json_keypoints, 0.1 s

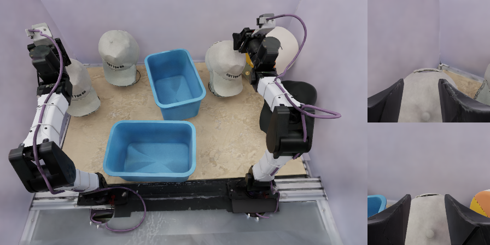R 537 -275 357, 97 21 15, 23 -97 -13, 46. L 447 446 371, 88 48 -1, 48 -87 -10, 46. Camera -171 -28 893, 50 -1 -87, -4 -100 -1
{"right": {"points": [420.5, -299.7, 339.3, 529.2, -243.2, 361.0, 544.1, -306.7, 352.5]}, "left": {"points": [341.6, 388.1, 372.9, 462.4, 417.3, 368.4, 431.0, 474.5, 374.6]}}

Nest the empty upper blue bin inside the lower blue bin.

{"right": {"points": [410.0, -291.8, 341.9, 516.1, -229.6, 360.8, 533.9, -292.4, 353.1]}, "left": {"points": [311.5, 369.1, 369.5, 434.6, 385.8, 361.2, 409.0, 446.5, 367.3]}}
